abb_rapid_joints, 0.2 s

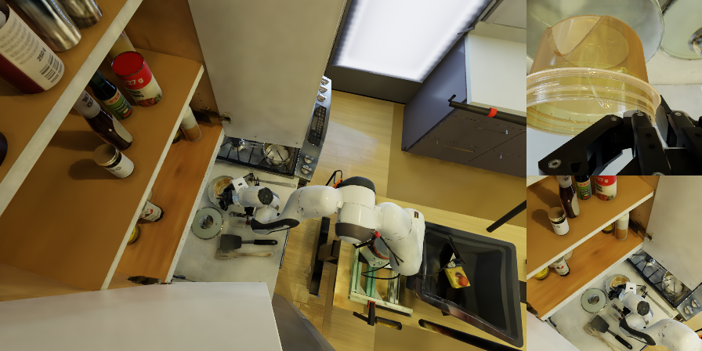R joints -3 38 1 -105 1 188 -2, 803 -32 160, 69 -3 -72, 4 100 0, 13. Camera 506 251 1352, 9 -35 -93, -97 -25 0
MoveAbsJ [-3.2,38.3,1.4,-105.2,1.4,188.3,-1.9], vmax, fine, tool0;
g_MoveTo 13.1;

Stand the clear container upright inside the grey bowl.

MoveAbsJ [-4.6,41.2,2.5,-101.7,0.9,188.6,-2.4], vmax, fine, tool0;
g_MoveTo 0.6;
